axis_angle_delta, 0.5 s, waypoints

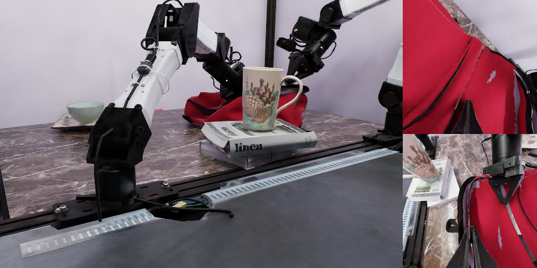R 239 -218 156, 5 72 -69, 99 -14 -7, 8. L 343 -151 95, -1 -79 -61, -75 -40 53, 0. Camera -552 563 269, 83 -49 -25, -51 -86 -1

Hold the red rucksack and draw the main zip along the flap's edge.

right position: 0.1 -0.1 -0.3; rotation: -0.88 0.34 -0.32 0.8; gripper: 0.0
left position: 0.1 -0.4 3.2; rotation: -0.80 -0.59 -0.09 2.4
